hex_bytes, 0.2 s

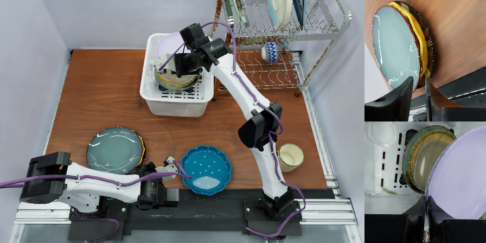R 10 746 626, -49 79 37, -15 -50 86, 4. L -155 883 272, -14 66 73, 52 68 -52, 19. Camera 971, 1 88 48, 100 -1 0

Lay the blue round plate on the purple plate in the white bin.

7E67FB82C7F88037FEFFF8008008008017FF80EB18
